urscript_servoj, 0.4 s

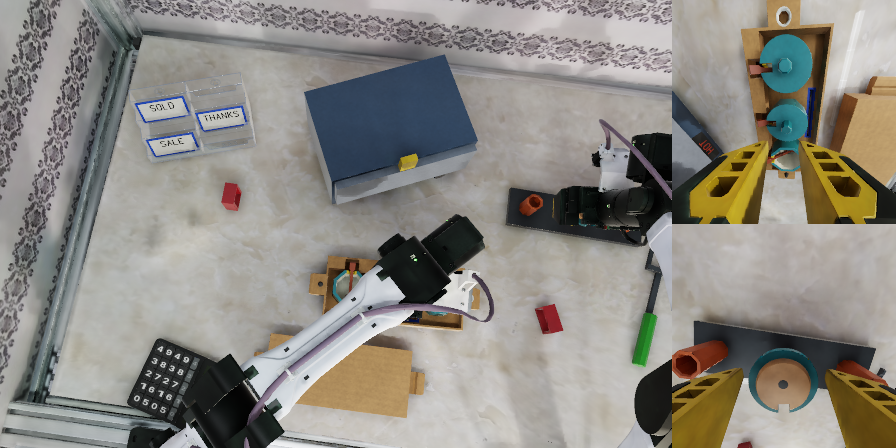R joints -2 128 106 -54 -2 -7, 488 -318 61, 25 2 -97, 9 -100 0, 79. L joints -46 122 111 -73 0 45, 307 -6 111, 7 -6 -100, -100 -1 -7, 27. Camera 188 83 946, 24 3 -97, 13 -99 0
servoj([-0.0341, 2.2253, 1.8488, -0.9453, -0.0397, -0.1177]) # right
rq_move(39) # right
servoj([-0.8015, 2.1368, 1.9303, -1.2668, 0.0060, 0.7773]) # left
rq_move(180) # left

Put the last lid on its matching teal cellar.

servoj([-0.0318, 2.2341, 1.8668, -0.9641, -0.0363, -0.1163]) # right
rq_move(202) # right
servoj([-0.8013, 2.1472, 1.9391, -1.2707, 0.0049, 0.7776]) # left
